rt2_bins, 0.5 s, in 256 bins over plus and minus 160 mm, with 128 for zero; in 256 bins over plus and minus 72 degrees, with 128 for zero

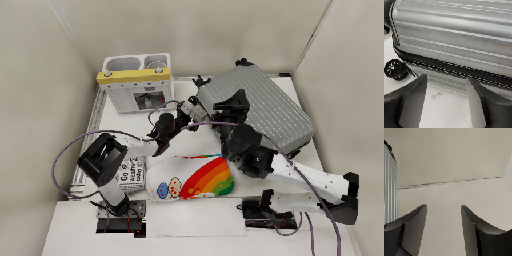R 252 -142 443, 100 2 9, -9 -10 99, 45. L 374 -21 185, 72 -69 -5, -69 -72 0, 48. Camera -174 -17 949, 53 2 -85, 1 -100 -2

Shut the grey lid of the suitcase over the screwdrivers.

0 128 128 128 128 128 128 123 119 136 136 127 128 128 107
